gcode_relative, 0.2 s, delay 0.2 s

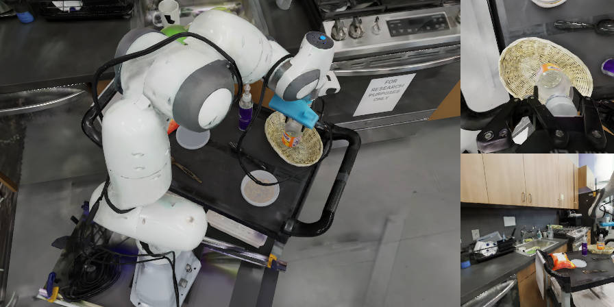R 465 -274 134, -2 1 -100, 36 93 0, 55. Camera -230 -234 1078, 49 12 -86, 24 -97 0

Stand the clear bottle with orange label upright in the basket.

G91 G1 X-0.2 Y-0.1 Z-4.8 A-0.4 B0.1 C0.2 S16.2
